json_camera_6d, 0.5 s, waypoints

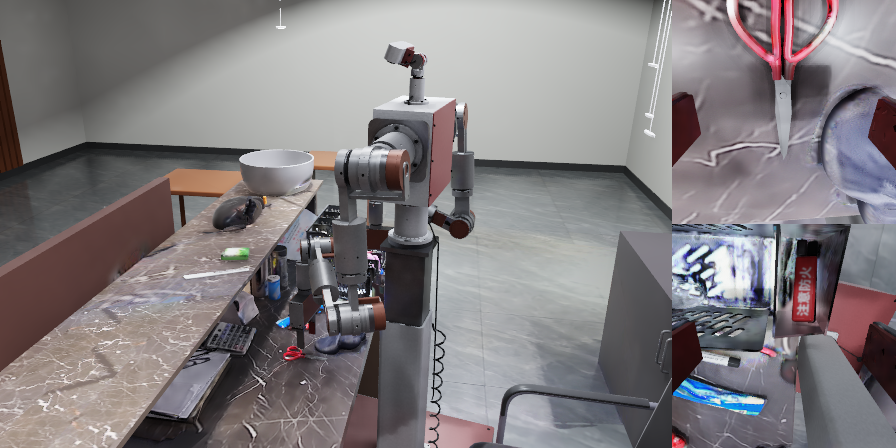R 146 162 2218, 1 95 32, 98 5 -18, 84. L -93 356 1855, 1 94 33, 33 -32 89, 84. Camera 1043, 0 -94 -34
{"right": {"position": [0.146, 0.162, 2.218], "rotation": [0.185, -0.317, 0.930, 0.983, 0.051, -0.178], "gripper": 0.084}, "left": {"position": [-0.093, 0.356, 1.855], "rotation": [-0.942, -0.105, 0.318, 0.335, -0.318, 0.887], "gripper": 0.084}}

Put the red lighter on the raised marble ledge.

{"right": {"position": [0.166, 0.171, 2.222], "rotation": [0.245, -0.335, 0.910, 0.969, 0.049, -0.243], "gripper": 0.084}, "left": {"position": [-0.093, 0.354, 1.857], "rotation": [-0.941, -0.109, 0.320, 0.337, -0.319, 0.886], "gripper": 0.084}}
